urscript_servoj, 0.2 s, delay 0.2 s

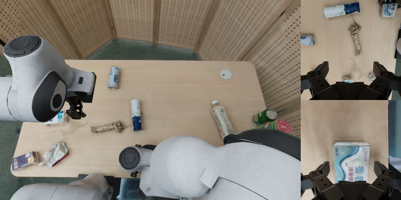R joints 29 9 28 -165 -29 172 134, 142 54 27, 0 0 -100, -100 6 0, 85. L joints 0 -41 0 -154 -1 112 44, 328 249 317, -1 -1 -100, -100 -3 1, 85. Camera 127 -13 906, 36 2 -93, 6 -100 0
servoj([0.5101, 0.1513, 0.4863, -2.8808, -0.5069, 2.9969, 2.3412]) # right
rq_move(1) # right
servoj([0.0014, -0.7082, 0.0031, -2.6797, -0.0112, 1.9589, 0.7663]) # left
rq_move(0) # left

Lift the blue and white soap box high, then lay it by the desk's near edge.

servoj([0.4105, 0.0936, 0.6325, -2.9019, -0.3288, 2.9722, 2.2144]) # right
rq_move(0) # right
